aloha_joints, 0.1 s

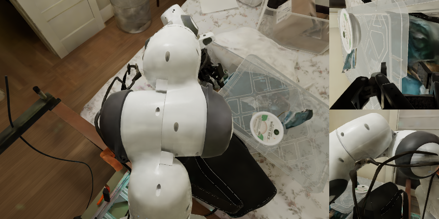R joints 36 26 -8 -98 -38 92 45, 554 109 306, -6 -77 -63, 5 63 -77, 51. Camera 84 53 965, 35 24 -91, 57 -82 0
[0.629, 0.454, -0.143, -1.712, -0.655, 1.600, 0.790, 0.57]

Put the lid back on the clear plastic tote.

[0.623, 0.458, -0.147, -1.720, -0.658, 1.613, 0.791, 0.57]
